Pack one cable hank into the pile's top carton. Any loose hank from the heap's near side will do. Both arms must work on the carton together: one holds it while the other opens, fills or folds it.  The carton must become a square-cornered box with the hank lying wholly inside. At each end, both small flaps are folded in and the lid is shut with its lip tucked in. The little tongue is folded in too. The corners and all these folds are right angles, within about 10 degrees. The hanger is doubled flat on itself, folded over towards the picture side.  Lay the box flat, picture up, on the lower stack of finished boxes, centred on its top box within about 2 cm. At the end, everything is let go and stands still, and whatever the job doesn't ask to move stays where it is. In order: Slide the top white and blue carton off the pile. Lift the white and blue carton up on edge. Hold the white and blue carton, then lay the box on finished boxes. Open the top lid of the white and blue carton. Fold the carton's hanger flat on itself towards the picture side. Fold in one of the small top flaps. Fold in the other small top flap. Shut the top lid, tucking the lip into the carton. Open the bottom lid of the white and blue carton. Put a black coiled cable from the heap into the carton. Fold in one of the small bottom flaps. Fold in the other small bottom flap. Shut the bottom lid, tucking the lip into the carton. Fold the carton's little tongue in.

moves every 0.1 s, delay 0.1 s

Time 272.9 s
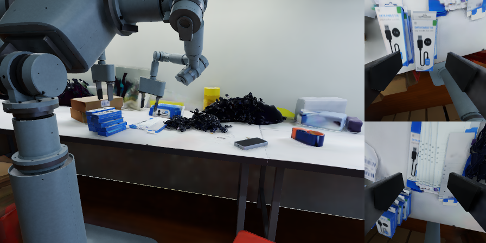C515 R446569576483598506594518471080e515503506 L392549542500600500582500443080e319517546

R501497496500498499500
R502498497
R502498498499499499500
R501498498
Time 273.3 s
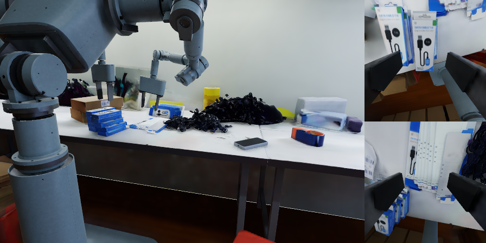C515 R446569574484599505595517473080e515504505 L392549542500600500582500443080e319517546

R501498498500499500500
R501498498
R501499499500499499500
R502499499
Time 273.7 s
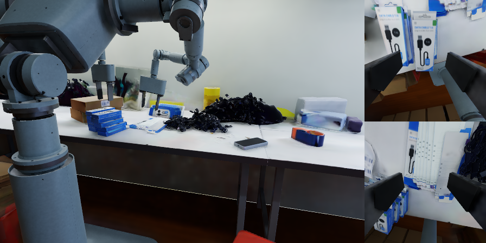C515 R446568573484599505595517474080e515503505 L392549542500600500582500443080e319517546

R501498498500499500500
R501498498500499500500
R501499499500499499500e497503499
R501499499e496503499
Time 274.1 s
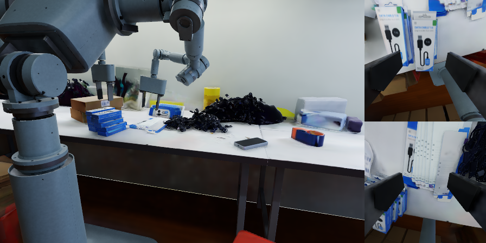C515 R448568573486599504596515475080e516503505 L392549542500600500582500443080e319517546

R500498499500499500500
R500498498
R501498498499499500500
R501499499
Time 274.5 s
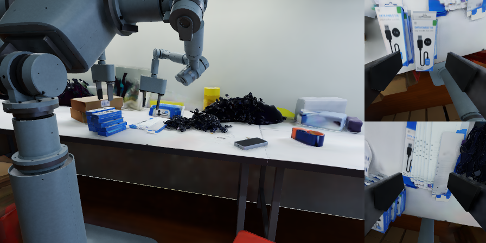C515 R448567572486599504596515476080e515504505 L392549542500600500582500443080e319517546

hold
hold
hold
hold
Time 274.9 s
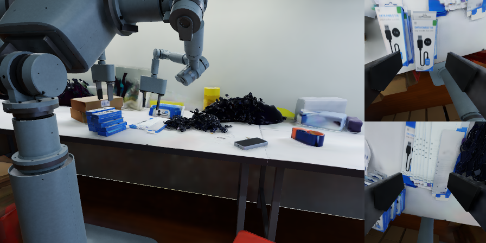C515 R448567572486599503596515476080e515504505 L392549542500600500582500443080e319517546

hold
hold
hold
hold
